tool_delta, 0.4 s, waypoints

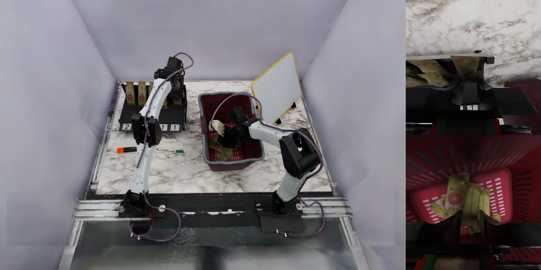R 115 914 491, -52 83 18, 17 -11 98, 43. L -134 834 725, 5 85 52, 100 -3 -6, 31. Camera 957, 0 87 50, 100 0 0

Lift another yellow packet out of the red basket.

R496501501499498500486 L507495493499503501498
